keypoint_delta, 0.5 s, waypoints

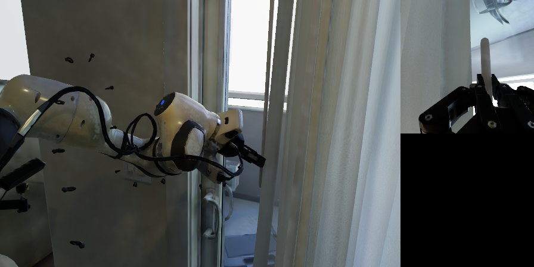R 174 365 906, 75 57 34, -42 0 91, 16. Camera 891, 0 29 96, 100 0 0

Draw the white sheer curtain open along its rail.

R568502473493500515506500486
